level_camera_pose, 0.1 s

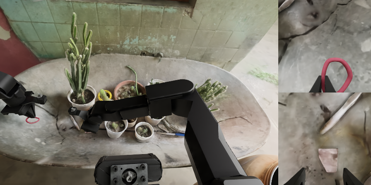R -185 632 316, -44 90 7, 13 -2 99, 46. L -395 545 308, 15 98 -8, 3 -9 -100, 4. Camera 720, 6 76 65, 100 -8 0
R454658329456590507513498599046 L401636327515598492503491400004

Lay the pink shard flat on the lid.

R455659330457590507515499599047 L401636327515599492503491400000
